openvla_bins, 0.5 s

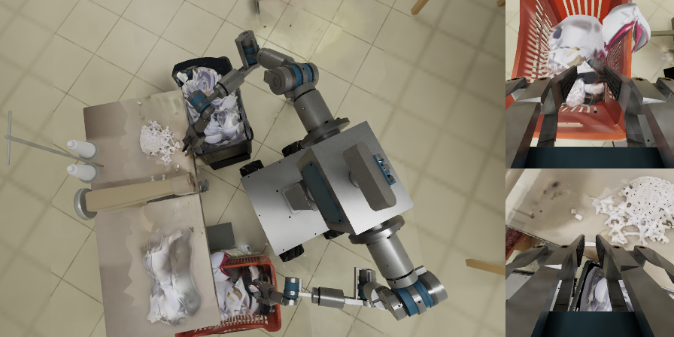R -340 -84 1376, -45 40 79, -53 -84 12, 20. L -9 628 1417, -47 22 86, -16 -97 17, 46. Base. Camera 1394, 0 -16 -99

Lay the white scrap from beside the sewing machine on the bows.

108 118 129 129 128 120 0 128 127 128 128 128 128 131 128 128 128
